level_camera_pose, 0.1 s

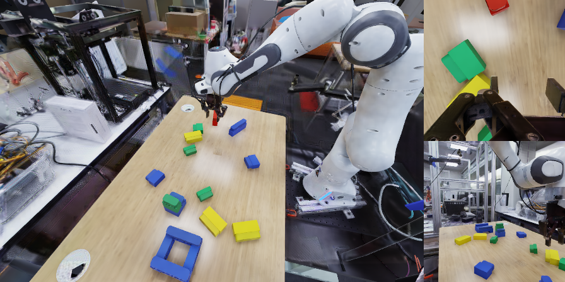R 28 561 715, 1 100 3, 87 1 -48, 59. Camera 696, 3 72 69, 100 -4 0
R507640429501600503587501452059

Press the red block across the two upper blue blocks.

R508640437500600500592500462058
